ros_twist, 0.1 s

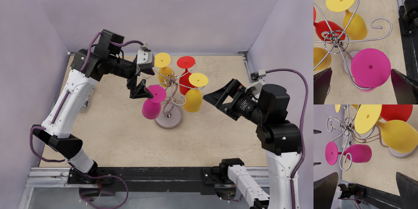R 187 -195 371, 76 49 -42, 3 -67 -74, 90. L 252 24 385, 0 -89 -46, -100 3 -5, 90. Camera -165 5 968, 49 0 -87, 0 -100 0

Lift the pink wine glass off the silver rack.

right_twist: {linear: {x: 0.000, y: 0.000, z: 0.000}, angular: {x: 0.00, y: 0.00, z: 0.00}}
right_gripper: {position: 0.090}
left_twist: {linear: {x: -0.008, y: 0.002, z: -0.046}, angular: {x: 0.08, y: 0.11, z: -0.02}}
left_gripper: {position: 0.090}
